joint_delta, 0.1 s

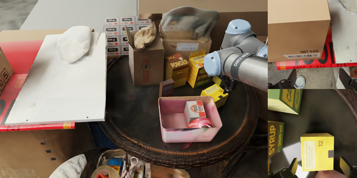R joints -69 -125 -79 -66 90 80, 701 -347 110, 0 0 -100, -85 -52 0, 87. L joints -44 -52 -110 -85 71 41, 371 546 452, 49 4 -87, 2 -100 -3, 88. Camera -4 7 848, 69 2 -73, 1 -100 -2

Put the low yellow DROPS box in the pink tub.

R499479474549501498499 L500500500500500500501
